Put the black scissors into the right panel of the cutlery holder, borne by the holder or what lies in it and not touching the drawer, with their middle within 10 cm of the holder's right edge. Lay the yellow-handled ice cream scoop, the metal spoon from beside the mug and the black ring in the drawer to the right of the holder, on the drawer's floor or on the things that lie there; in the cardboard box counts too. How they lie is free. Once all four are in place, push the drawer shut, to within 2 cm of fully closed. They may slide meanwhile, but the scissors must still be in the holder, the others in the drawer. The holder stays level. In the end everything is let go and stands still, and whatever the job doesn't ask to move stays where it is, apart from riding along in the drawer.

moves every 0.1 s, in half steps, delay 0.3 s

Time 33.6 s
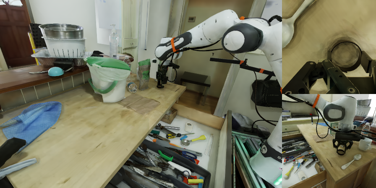C528 R543605489499600500535500406054e605503390

R612462329501530496490
R621484309501534498490
R625500302503536499490
R627506299502536501490
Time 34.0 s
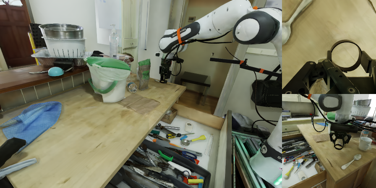C528 R550595480500600499527499404054e611494382

R623524301503534502490
R617540307504532505490
R605576322504526505490
R593604336504520505490
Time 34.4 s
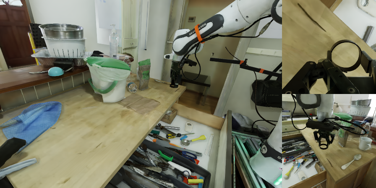C528 R568596454503600498507498400054e628480367

R572636368504512505490
R556656393505506503490
R535670425505502503490
R518680450
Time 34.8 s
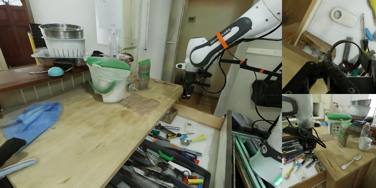C528 R581611434502600498498498400054e636477362

R509674472
R506666487
R505634496
R505602503
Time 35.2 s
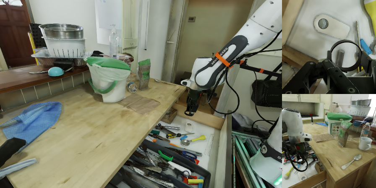C528 R583632427499600498496498400054e628480366

R503570507
R500548507
R499526504
R501512503
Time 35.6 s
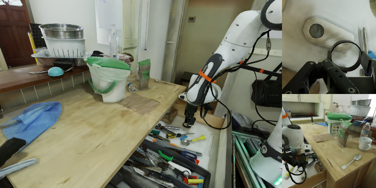C528 R584650426501600499496499400054e614488375

hold
hold
R504498498
R505498496
